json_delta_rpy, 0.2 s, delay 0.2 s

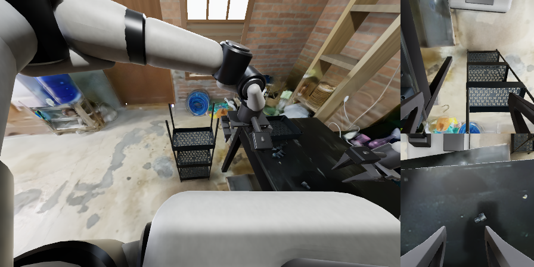R 240 -411 951, -2 35 -94, 100 5 0, 39. L 329 -75 1023, 0 0 -100, -7 100 0, 89. Base. Camera 64 61 1326, 69 -1 -73, 0 -100 2

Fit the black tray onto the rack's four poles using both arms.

{"right": {"grip": 0.45}, "base": {"forward": 9.8, "left": -0.4, "turn_left": 0.0}}
